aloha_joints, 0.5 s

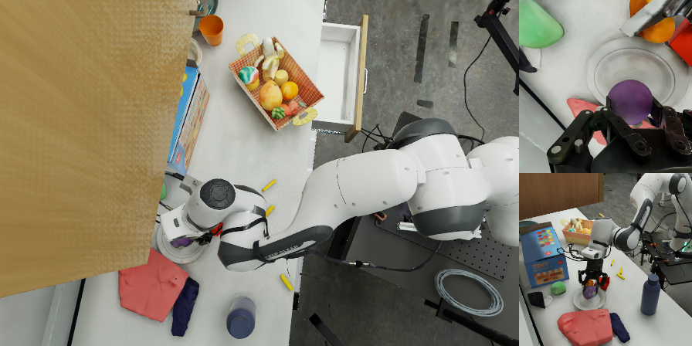R joints 22 43 10 -86 13 154 -74, 701 430 54, 28 38 -88, -96 3 -29, 56. Camera 496 343 995, 8 -18 -98, -91 -41 0
[0.384, 0.750, 0.173, -1.494, 0.221, 2.685, -1.292, 0.64]

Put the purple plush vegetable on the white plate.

[0.411, 0.782, 0.153, -1.476, 0.199, 2.705, -1.273, 0.17]
